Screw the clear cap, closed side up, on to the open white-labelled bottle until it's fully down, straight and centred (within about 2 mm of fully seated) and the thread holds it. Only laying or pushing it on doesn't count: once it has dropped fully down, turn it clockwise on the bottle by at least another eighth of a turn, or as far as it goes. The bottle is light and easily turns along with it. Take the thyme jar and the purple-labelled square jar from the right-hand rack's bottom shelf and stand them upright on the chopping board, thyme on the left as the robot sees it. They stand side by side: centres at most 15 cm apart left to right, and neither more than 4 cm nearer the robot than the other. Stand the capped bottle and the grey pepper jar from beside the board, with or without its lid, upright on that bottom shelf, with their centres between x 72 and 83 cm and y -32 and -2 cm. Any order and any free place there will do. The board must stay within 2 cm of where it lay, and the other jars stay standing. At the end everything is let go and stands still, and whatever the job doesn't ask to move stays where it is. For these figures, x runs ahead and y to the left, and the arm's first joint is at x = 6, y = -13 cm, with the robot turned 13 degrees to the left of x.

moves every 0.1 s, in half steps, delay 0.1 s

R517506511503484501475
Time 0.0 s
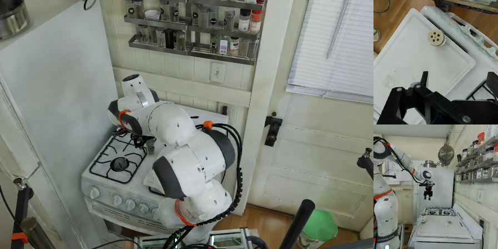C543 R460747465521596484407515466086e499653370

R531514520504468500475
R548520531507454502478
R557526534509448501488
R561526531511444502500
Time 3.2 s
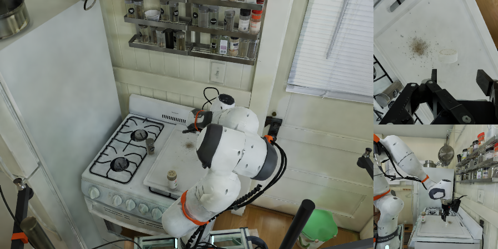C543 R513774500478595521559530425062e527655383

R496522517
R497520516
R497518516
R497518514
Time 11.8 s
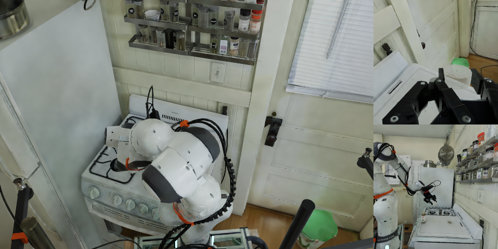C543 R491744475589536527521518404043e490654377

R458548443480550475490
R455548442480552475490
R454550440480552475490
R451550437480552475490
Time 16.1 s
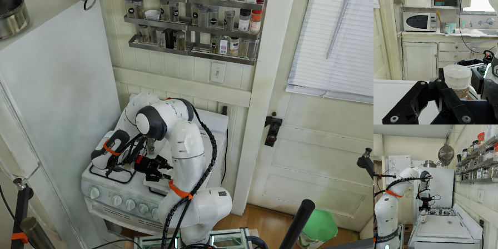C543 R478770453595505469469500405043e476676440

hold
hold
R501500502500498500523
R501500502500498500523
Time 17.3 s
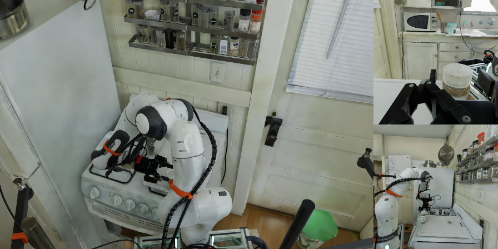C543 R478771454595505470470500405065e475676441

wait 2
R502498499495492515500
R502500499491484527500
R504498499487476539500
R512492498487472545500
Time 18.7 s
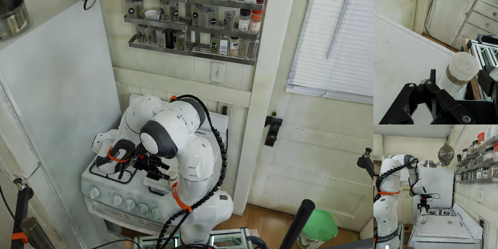C543 R475773456584555497512476404065e485655401

R526490488490470547500
R524492489490470547500
R519492489490470548500
R515494488488470549500
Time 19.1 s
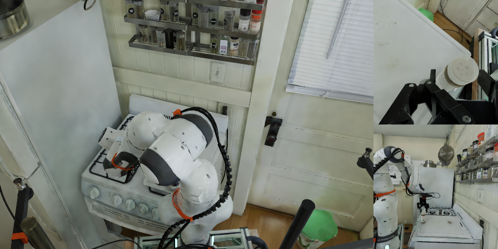C543 R476773456570572503531473409065e490653378

R512498487488470549500
R510500488489470551500
R508502486489470551500
R506504487489470551500
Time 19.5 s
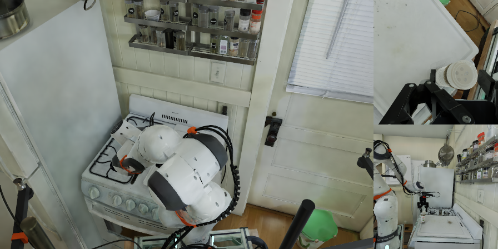C543 R477772456551586506550476417065e498655363

R501504487489470551500
R499506485487470552500
R497506486487470552500
R495506487488470554500
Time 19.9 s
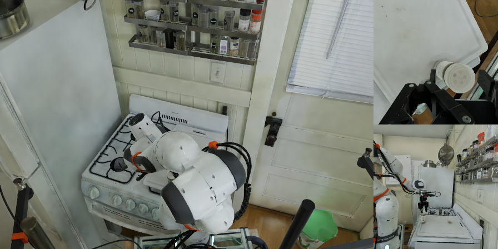C543 R478772456529596504566483427065e507658355

R491506486488470554500
R489506487488470554500
R487506488493480539500
R488506490497488527500
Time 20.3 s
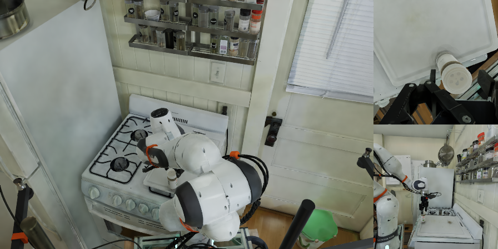C543 R479772455507600499578494437065e514660353

R486506490502494516500
R486504490502496512500
R488504492502498510500
R488504492502500510500
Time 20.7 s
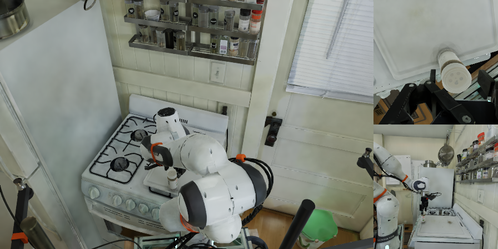C543 R478772455503600499579497439065e516661352

R492504495501500508500
R496502495
hold
hold
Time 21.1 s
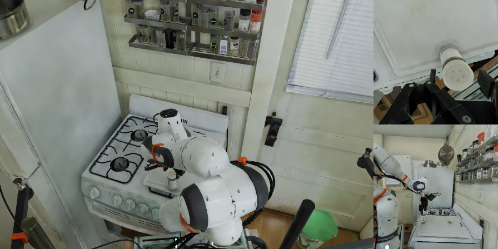C543 R477773454500600500579500439065e517662350

hold
hold
hold
hold
R501500502499500498460
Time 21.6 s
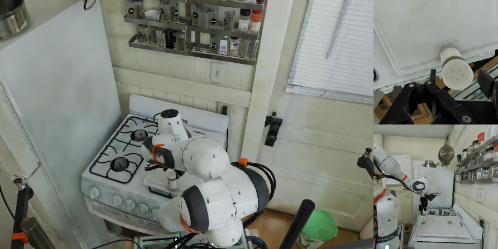C543 R477773454499600500579500439065e517662350

R503500501499500498460
R503500501499500498460
R503500501499500498460
R503506501499500498460
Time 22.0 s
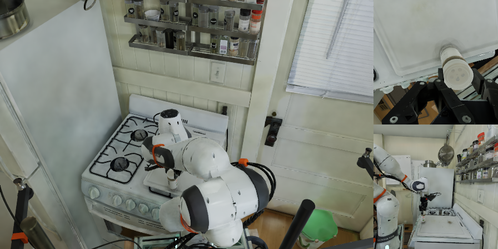C543 R477773454499600500579500439043e517662350

R504512499499500498460
R504514499499500498460
R504514499499544498460
R504514499499586498490
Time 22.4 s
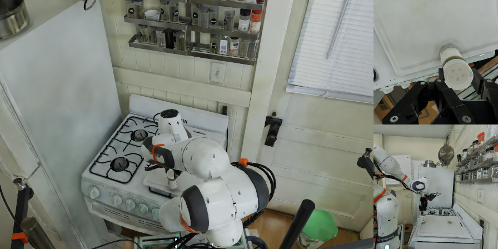C543 R477773454499600500577501437043e516662349

R506514498499620498490
R508514499499636496490
R510514498499644496490
R509514497499648496490
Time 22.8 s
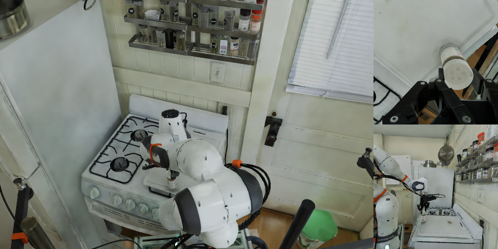C543 R476773454498600500525501403043e511662348

R511514496499648496490
R512514493496648495490
R512514493496650495490
R512512491496650495490
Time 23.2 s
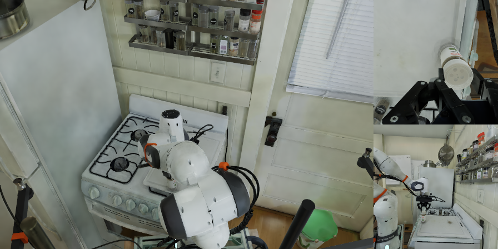C543 R476773455498600501453500412043e503663345

R511512489496650495490e423522471
R512512487496648495490e421526472
R513512484494648496490
R514504486496648495490
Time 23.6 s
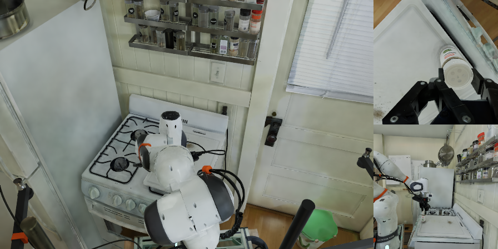C543 R476774455498600501406498467043e494665343

R512502487496606495490
R510502486496564495490
R508502486496532495490
R505502485496518495490
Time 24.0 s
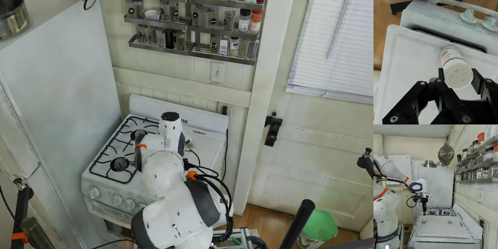C543 R477774455498600502400498508043e488668341

R505502485496512495490
R505502485496508495490
R506502487497506497490
R505502492
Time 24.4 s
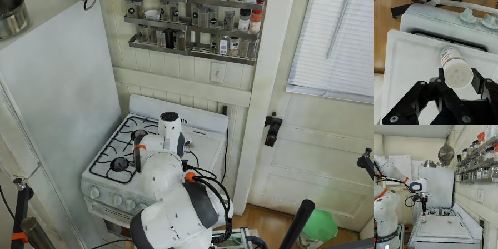C543 R477774454500600501401500512043e487668340

R504500494
R501502497
hold
hold
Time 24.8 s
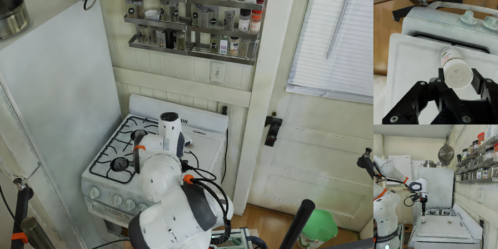C543 R478774453500600500401500514043e485670339

hold
R501504497
R502506493
R502506493498544501490
R502506493498590501490
R504506494497626499490
R504506494497642499490
R502506493497648499490
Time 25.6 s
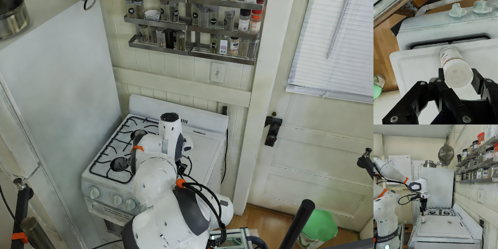C543 R478774454499600501422499563043e479673337

R499506492496650500490
R499506492496652500490
R497506493496652500490e415552500
R495506493496606501490e437538504
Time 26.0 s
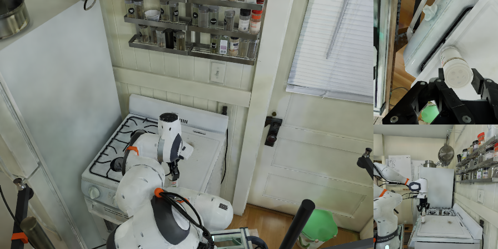C543 R478775453500600501490499600043e469679336

R495506493496560501490
R493506494496526501490
R492504495496512501490
R490504495496504501490
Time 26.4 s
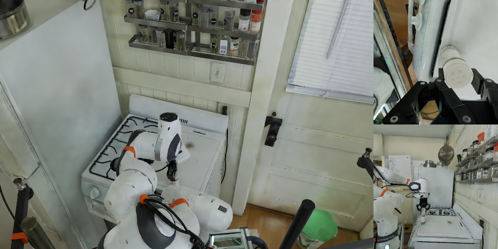C543 R479775453501600501516499599043e463684335

R490504497
R490504497
R490504497
R490504497
R490504497
R490504497
R490504497
R490504497
R495506498
R500506496
R500506496497538503490
R500506496497576503490
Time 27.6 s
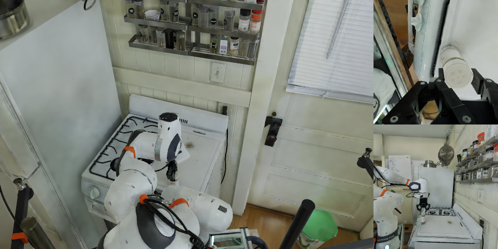C543 R479775453501600501521499598043e461685336

R499506496496606501490
R497506497498618501490
R496506495497624499490e431560511
R497506497497626499490e434564512
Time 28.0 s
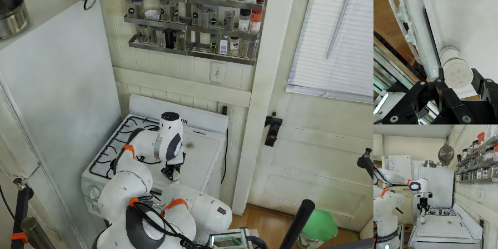C543 R479775453500600501571500570043e455690337

R498506494497588499490
R498506494497550499490
R498506494498522501490
R496506495498508501490
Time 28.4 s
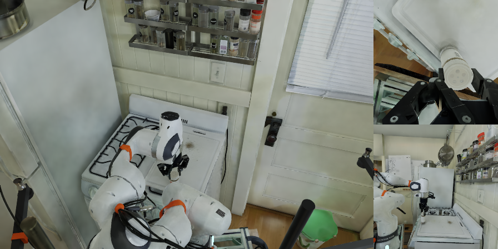C543 R479775453500600501592499539043e449696337

R496506495
R496506495
R496506495
R496506495
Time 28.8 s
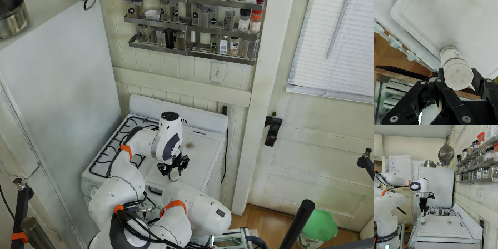C543 R479775453501600501592499538043e449696337

R496506495
R496506495
R496506495
R496506495
R496506495
R496506495496500501520
R496506495496500501520
R497506497498500501520
R496502501499498503514
